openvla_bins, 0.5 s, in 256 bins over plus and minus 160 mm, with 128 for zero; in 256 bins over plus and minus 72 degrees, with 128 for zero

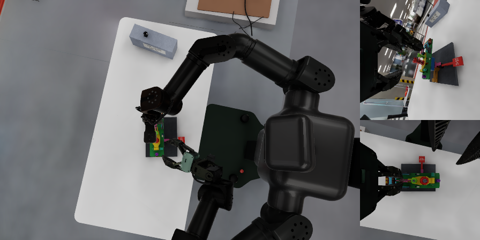R -121 13 1052, -1 24 97, -100 2 -1, 12. L -73 127 948, -81 -31 49, -24 95 20, 64. Camera 1193, 1 -11 -99

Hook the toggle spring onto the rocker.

129 127 132 128 129 127 0 128 128 128 128 128 128 174
